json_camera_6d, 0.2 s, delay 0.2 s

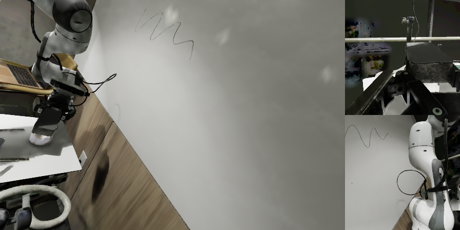R -445 6 508, 45 42 -79, -72 -35 -60, 49. Camera 509, 54 -81 -25
{"arm": {"position": [-0.445, 0.006, 0.508], "rotation": [0.523, -0.840, -0.146, -0.723, -0.347, -0.597], "gripper": 0.049}}

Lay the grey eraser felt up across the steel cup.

{"arm": {"position": [-0.445, 0.006, 0.508], "rotation": [0.523, -0.840, -0.144, -0.723, -0.348, -0.597], "gripper": 0.081}}
